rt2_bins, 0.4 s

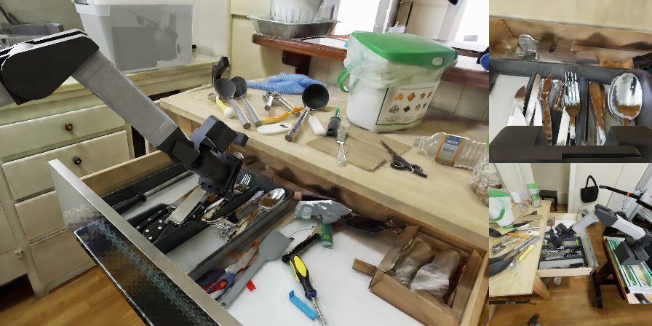R 610 -94 -149, 73 19 -65, 25 -97 -1, 24. Camera 167 -602 310, 62 63 -47, 73 -68 6

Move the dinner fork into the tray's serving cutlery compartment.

0 128 128 128 128 128 128 255
